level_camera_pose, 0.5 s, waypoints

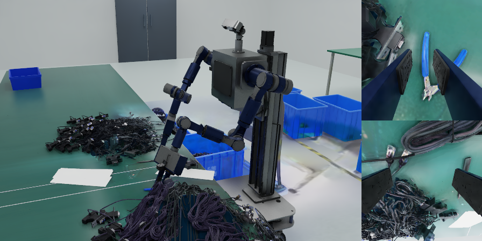R -99 794 1804, -31 95 0, -4 -1 -100, 86. L -96 806 1357, -38 87 -31, -62 1 79, 29. Camera 857, 0 34 94, 100 0 0
R475699701469595500496499400086 L476702589462587469438501579029

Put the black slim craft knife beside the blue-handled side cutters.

R455689745467594512464499407086 L476702589460587470439500579028
